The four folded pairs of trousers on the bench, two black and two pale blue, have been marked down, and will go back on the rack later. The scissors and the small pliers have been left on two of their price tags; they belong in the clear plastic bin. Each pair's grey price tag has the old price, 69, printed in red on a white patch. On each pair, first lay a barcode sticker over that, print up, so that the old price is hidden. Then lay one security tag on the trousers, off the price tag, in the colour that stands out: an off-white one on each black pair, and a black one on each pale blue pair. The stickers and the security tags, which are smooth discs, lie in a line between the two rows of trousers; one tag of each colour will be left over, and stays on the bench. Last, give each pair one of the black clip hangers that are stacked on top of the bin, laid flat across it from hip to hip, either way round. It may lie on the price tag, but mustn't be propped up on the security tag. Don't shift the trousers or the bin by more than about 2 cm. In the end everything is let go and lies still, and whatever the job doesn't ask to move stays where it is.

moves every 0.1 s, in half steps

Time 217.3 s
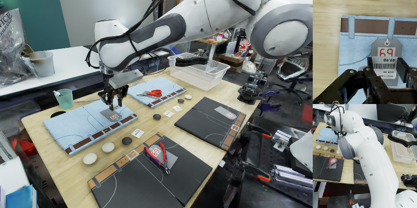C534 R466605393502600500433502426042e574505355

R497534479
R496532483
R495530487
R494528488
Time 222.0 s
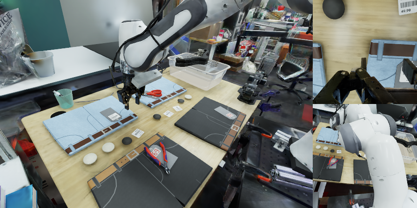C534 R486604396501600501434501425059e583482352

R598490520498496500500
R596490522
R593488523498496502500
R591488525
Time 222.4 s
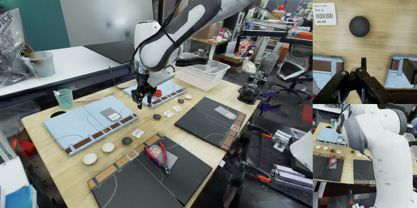C534 R500604399502600501436502424059e588474353

R589488524499496504500
R562488518
R556488517
R550488515
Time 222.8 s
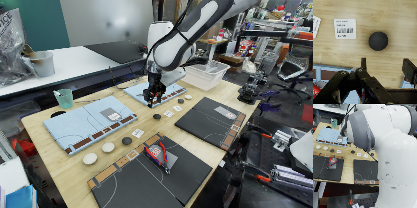C534 R510603402502600501436502423059e593468353

R545490518
R533490518
R527490518498498502500
R521490517
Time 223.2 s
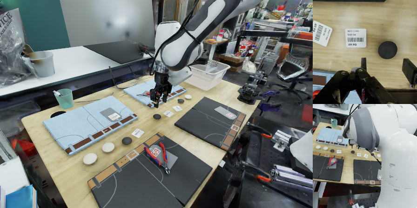C534 R518603403502600501437502422059e596465354

R516492518
R514492518
R513492517
R511492517
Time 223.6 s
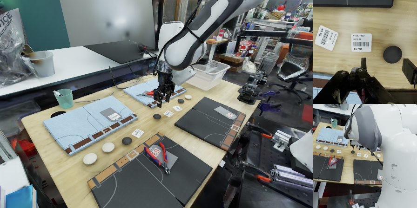C534 R521603403502600500438502422059e598463354

R510492519
R508492518
R502492517
R496490516
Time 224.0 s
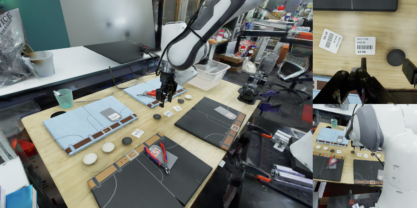C534 R523603404502600500438502422059e599462354

R493490515
R491492514
R491492514
R491494514
R491494512
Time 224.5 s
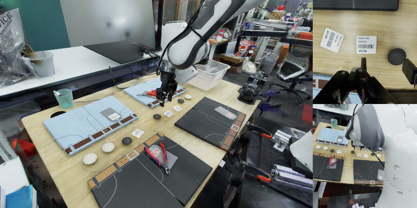C534 R524602405502600500438501422059e599462354

R492496510
R490498506
R492500500
R492502498
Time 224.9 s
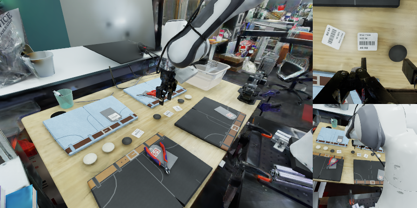C534 R523601406501600500437501422059e599462355

R497504497
R498504498
R498506498
R498506498
R498506498
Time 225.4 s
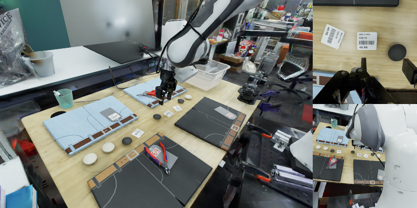C534 R522601406500600500437500422059e599462355

R498504498
hold
hold
hold
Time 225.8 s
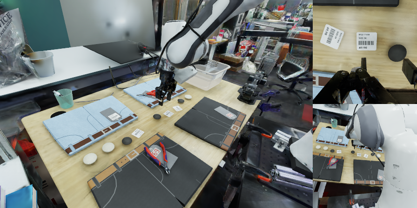C534 R522602406501600500437500422059e599463355

hold
hold
hold
R517522506
R533544509500498500500
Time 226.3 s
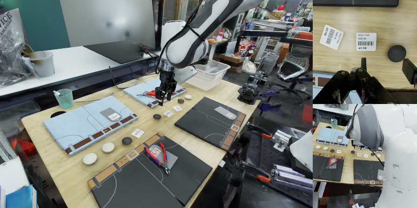C534 R523603406501600499438500422059e598463355

R540562513
R539566517
R531562515
R521542509
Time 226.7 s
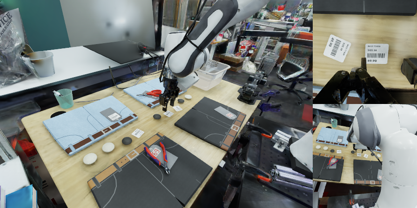C534 R528611407503600499438501422059e596466357

R511532505503500505500
R505526503503500507500
R503524503503500507500
R503524503
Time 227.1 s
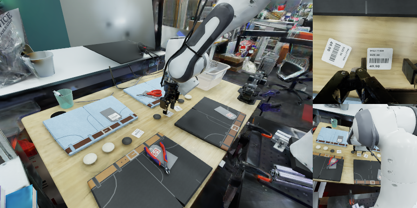C534 R529616408502600499438501422059e594468358

R505522503
R505522503
R503520505
R503518505
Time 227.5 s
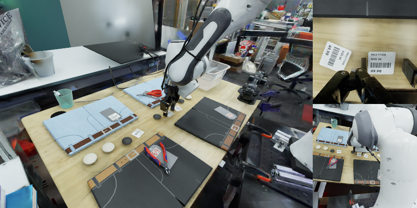C534 R530619407502600499438501422059e593470359

R501512504
R501508506
R499504506
R499502506
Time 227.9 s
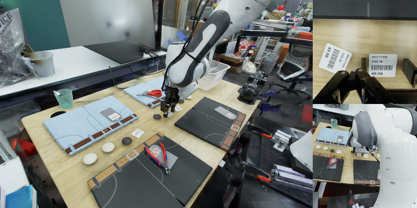C534 R530621407502600499438501422059e592471359

R497500505
R497500505
hold
hold
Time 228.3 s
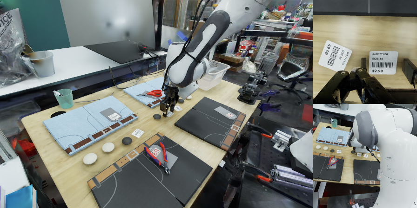C534 R529621408500600500438500422059e592471360

R504502499
R505500497
R503500497
hold
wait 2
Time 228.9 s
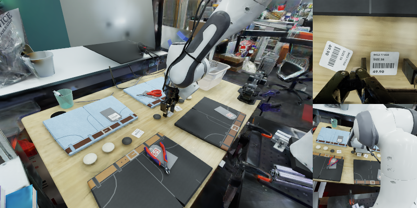C534 R529621408500600500438500422059e593471360

R503498497500500500460
R503498497500500498460
R503500497500500498460
R501504494498498498460
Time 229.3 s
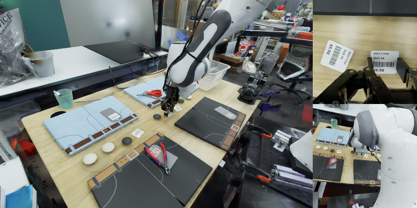C534 R529620409500600501438500422042e593470360

R501504494498498498460
R501504496498500498460
R501504496498500498460
R501504496
R501504496
R501504496
R501504496
R505478495
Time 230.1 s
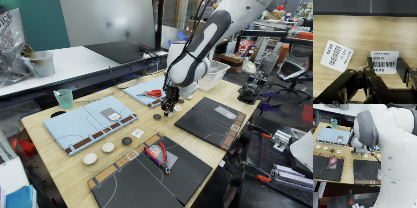C534 R530620409500600500438500422042e593470360

R507452495
R523428497
R536408506
R563408512504504501490
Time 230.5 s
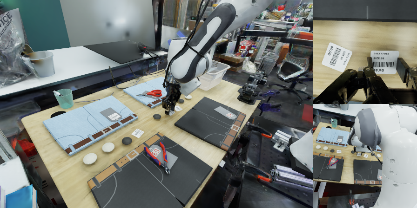C534 R531615407501600498438499422042e596466358

R583416513504506501490
R600434510504508501490
R605448507504508501490
R605458507506508501490
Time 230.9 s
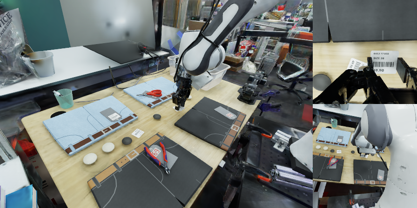C534 R542609407502600497435499424042e603459357

R602462511505508503490
R602464513507508504490
R599462514507506506490
R599462514507506506490
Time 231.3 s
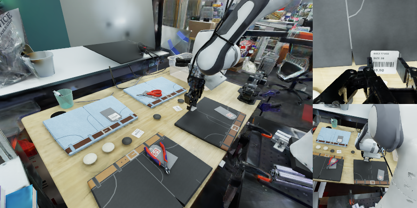C534 R558607407503600498431500428042e611454356

R597462514505506505490
R597462514505508505490
R597462516507508506490
R595462515507506506490
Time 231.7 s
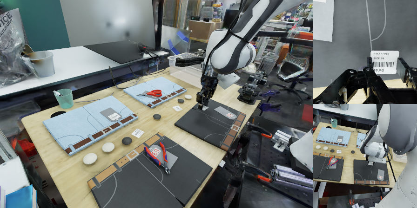C534 R573606408503600498427501431042e618450356

R595462513507506506490
R565466511506504508490
R559468509506504508490
R553470510505504507490
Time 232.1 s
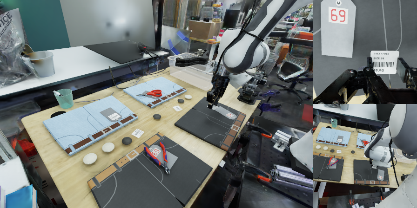C534 R583604408503600498425501433042e624447355

R553472512505504507490
R540474515506502508490
R533474516506502508490
R530474513507502506490
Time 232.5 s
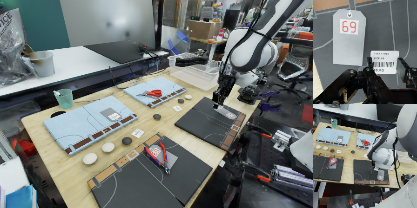C534 R590603408503600497424501435042e629445355

R528476514507502506490
R526476514507502506490
R522478513506504508490
R520478513506504508490
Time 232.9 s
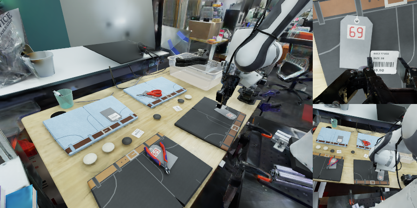C534 R594603408503600497424501435042e632444355

R519478515506504508490
R517478514507504506490
R511480515507502506490
R505480513507502506490
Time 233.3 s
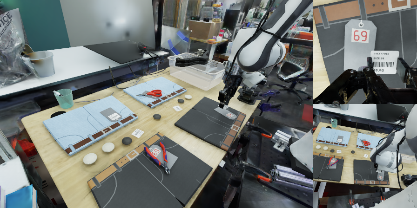C534 R596602408503600498424501435042e634444355

R501482515507504506490
R501482515507504506490
R501482515507504506490
R500484510505504505490
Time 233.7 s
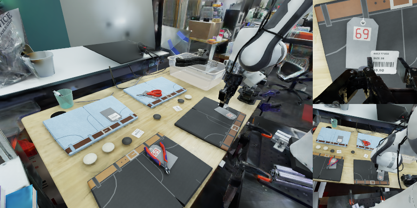C534 R597601409502600500423501436042e635443354

R499488506
R500494502
hold
hold
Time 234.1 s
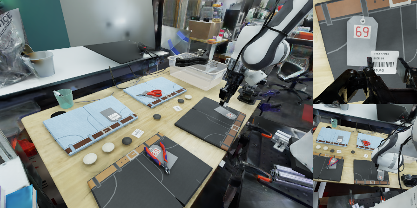C534 R597599409500600500423500437042e637443354

hold
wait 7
R525516499498502500490
R548528496500506500490
R561542495500508500490
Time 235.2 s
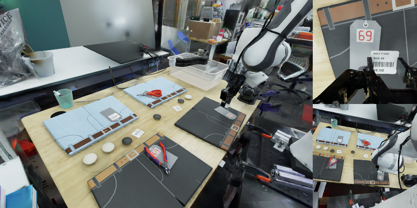C534 R600602409500600500421501439042e636443355

R561546493
R553544493498504500490
R534532495
R517530498
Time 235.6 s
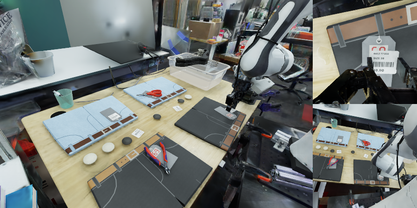C534 R608608408501600500419501442042e631445357

R506528499
R502528500
R502526502
R501526504
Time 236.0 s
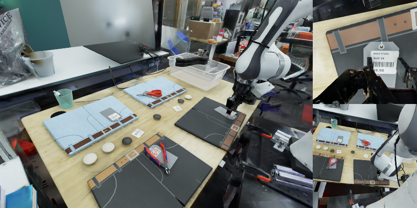C534 R609611407501600500419501442042e627447360

R499524506
R499524506
R497522505
R497516505
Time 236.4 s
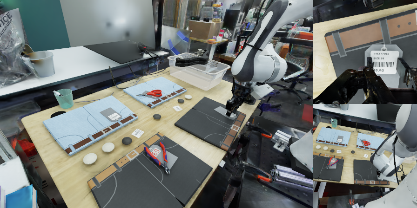C534 R610614407501600500419501442042e625449363

R497510505
R495504505
R495502505
R495500503
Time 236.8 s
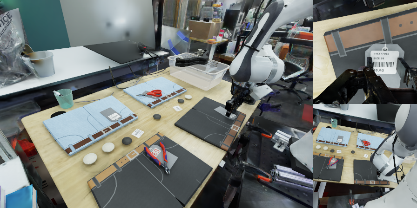C534 R609615408501600500419500441042e624450364

hold
hold
hold
hold
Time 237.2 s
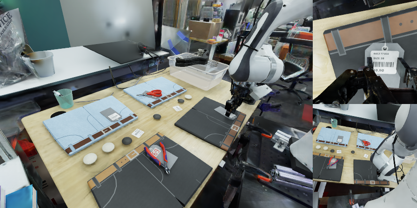C534 R609615408501600500419500441042e624450364

hold
R500500500500500500522
R500500500500500500522
R500500500500500500522
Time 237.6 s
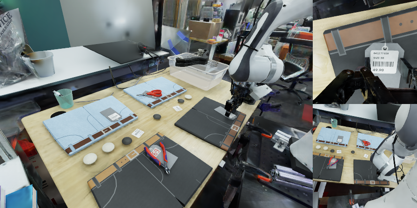C534 R609615408501600500419500441049e624450364

R500500500500500500515
R500500500500500500506
hold
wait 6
R498474502
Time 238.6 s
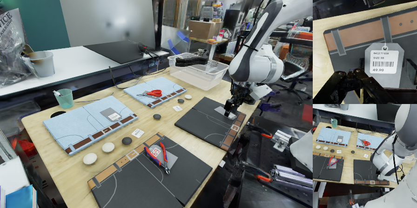C534 R609615408501600500420500441064e624450363

R495448505
R478430514500504500500
R463418510497510503500
R446430512495518505500
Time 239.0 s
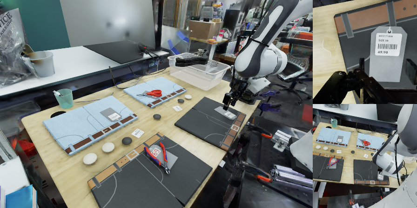C534 R607607414502600502419503441064e628447359

R438448521495526505500
R433468532495528503500
R433486542496530499500
R432496548495530497500
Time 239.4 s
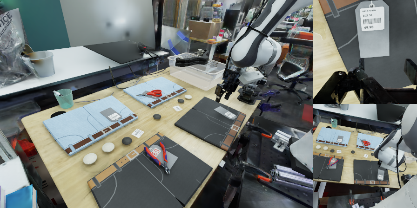C534 R597601420498600502413499451064e630446358

R431504552495532495500
R428508554495532495500
R428510554495532495500
R426510553495532495500
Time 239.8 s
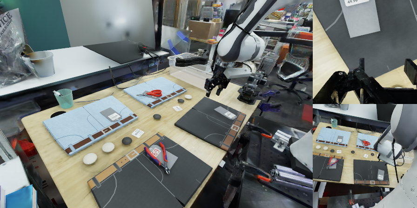C534 R587601429498600502407499464064e622449360

R428510554495532495500
R447508537495524495500
R451508534495522495500
R457506529495522495500
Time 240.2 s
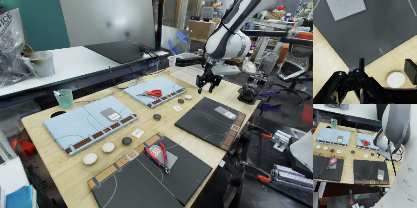C534 R579601437499600501404499474064e616453363

R457504527497522497500
R465504519497518497500
R470504514497516497500
R473502510495514497500
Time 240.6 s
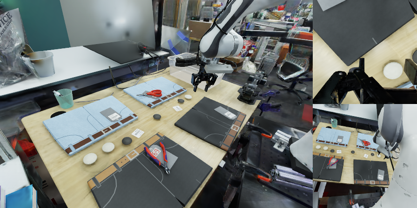C534 R574602441499600502402499480064e612456364

R475502509495514497500
R478500507495512497500
R480500508497512497500
R480500506497512497500
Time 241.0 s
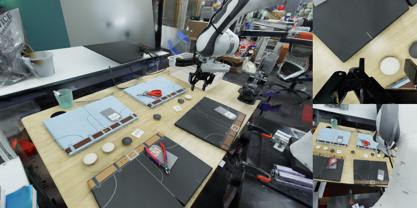C534 R571602444499600501401499483064e610457365

R482500506497512497500
R483500502497512497500
R488500499495510495500
R493500496495508495500
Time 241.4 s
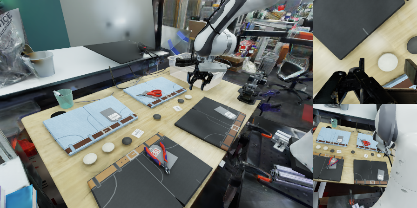C534 R569602445499600501401499486064e609459365

R495500493497506497500
R497498493497506497500
R498498491497506497500
R498498491497506497500
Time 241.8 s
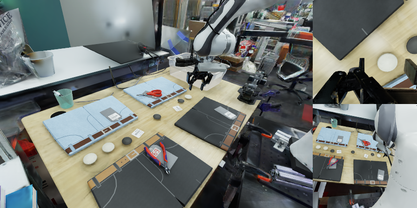C534 R569602445499600501401499487064e608459366

R497498493497506497500
R499498496
hold
R506498501
